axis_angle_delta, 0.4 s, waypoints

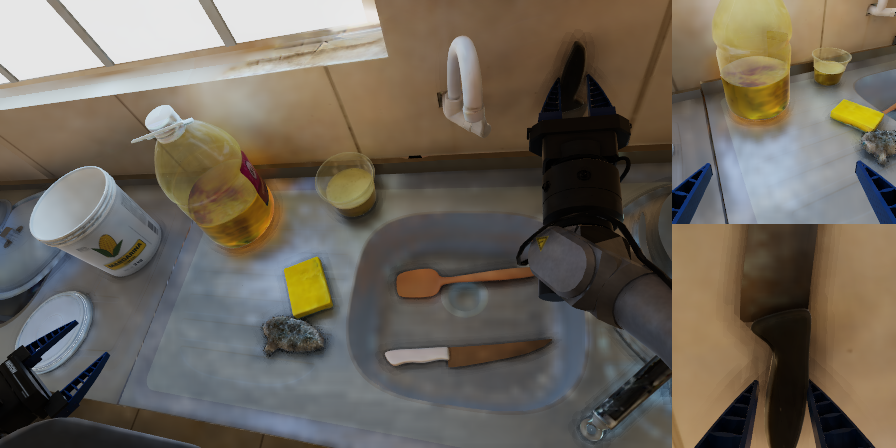R 696 -308 333, 100 -2 8, 3 100 -4, 34. L 245 406 306, 89 -39 -25, -40 -92 1, 101. Camera 155 -212 829, 48 36 -80, 19 -93 -30

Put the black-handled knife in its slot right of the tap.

right position: 0.0 0.0 0.0; rotation: -0.66 0.75 0.07 0.3; gripper: 7.0
